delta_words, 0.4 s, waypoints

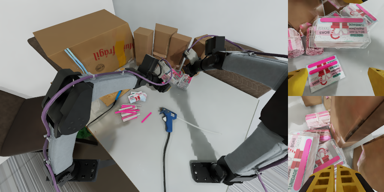R 243 433 445, -34 74 57, 76 -14 64, 0. L 109 465 382, 66 63 41, 54 -2 -84, 93. Camera 547, 0 86 51, 100 0 0

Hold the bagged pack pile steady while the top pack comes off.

R tipaway 0 L right 11 up 9 away 5 tipaway 2 cw 1 tipright 2
